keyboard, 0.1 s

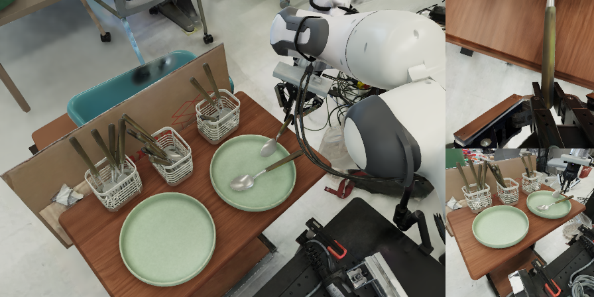R 188 821 639, -17 94 -30, -87 0 49, 17. Camera 822, 0 84 55, 100 0 0

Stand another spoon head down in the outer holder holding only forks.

> r3 w1 x17
